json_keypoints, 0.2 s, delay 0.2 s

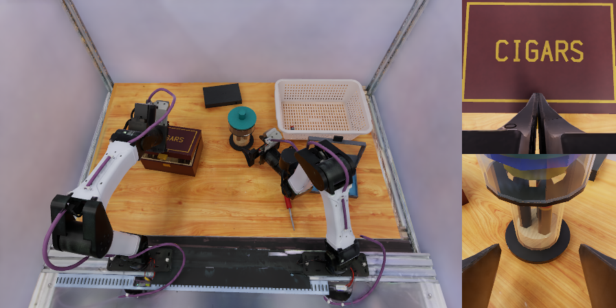R 417 -53 57, 77 64 -2, 64 -77 0, 84. L 348 253 153, 62 -9 -78, -15 -99 0, 0. Camera -167 0 976, 50 3 -86, 2 -100 -2
{"right": {"points": [324.6, -130.4, 60.3, 383.2, -13.4, 57.6, 450.1, -93.5, 57.2]}, "left": {"points": [273.2, 263.8, 245.8, 346.5, 243.0, 152.6, 349.5, 262.7, 152.6]}}

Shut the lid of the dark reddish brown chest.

{"right": {"points": [324.5, -130.4, 60.2, 383.0, -13.3, 57.4, 450.1, -93.7, 56.9]}, "left": {"points": [266.8, 264.6, 217.1, 340.5, 243.9, 124.1, 343.5, 263.7, 124.2]}}
